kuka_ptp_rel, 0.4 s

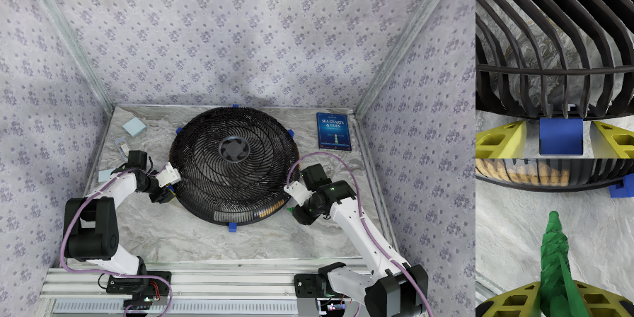R joints 18 70 56 -66 -4 -24, 206 -223 119, 13 11 -99, 68 -73 0, 18. L joints 2 94 51 -32 27 59, 317 250 36, 25 -43 -87, -86 -51 1, 44. Camera -92 4 968, 51 -1 -86, 2 -100 2

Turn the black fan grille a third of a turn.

R: GRIP(0.0)
L: PTP_REL {A1 -0.05, A2 0.19, A3 -0.04, A4 0.05, A5 0.02, A6 -0.04}
L: GRIP(0.0)
